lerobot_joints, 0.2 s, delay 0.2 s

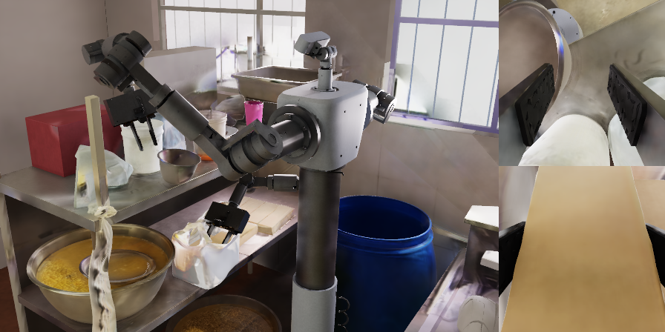R joints -72 94 63 -71 52 70 -75, 408 80 116, -4 75 -66, 100 5 0, 75. L joints -53 63 58 -78 28 -95 3, 433 355 599, -29 -8 -95, 38 90 -19, 41. Camera -756 1446 1102, 55 -76 -34, -81 -59 0
{"right_j1.pos": -72.3, "right_j2.pos": 93.6, "right_j3.pos": 62.5, "right_j4.pos": -70.6, "right_j5.pos": 51.8, "right_j6.pos": 70.5, "right_j7.pos": -75.3, "right_grip.pos": 80, "left_j1.pos": -52.9, "left_j2.pos": 63.3, "left_j3.pos": 58.2, "left_j4.pos": -77.6, "left_j5.pos": 28.4, "left_j6.pos": -94.6, "left_j7.pos": 3.0, "left_grip.pos": 43}

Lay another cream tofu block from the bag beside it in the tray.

{"right_j1.pos": -72.6, "right_j2.pos": 93.4, "right_j3.pos": 62.6, "right_j4.pos": -71.7, "right_j5.pos": 51.9, "right_j6.pos": 70.9, "right_j7.pos": -74.8, "right_grip.pos": 77, "left_j1.pos": -52.9, "left_j2.pos": 62.8, "left_j3.pos": 58.2, "left_j4.pos": -78.6, "left_j5.pos": 28.6, "left_j6.pos": -93.9, "left_j7.pos": 2.8, "left_grip.pos": 42}
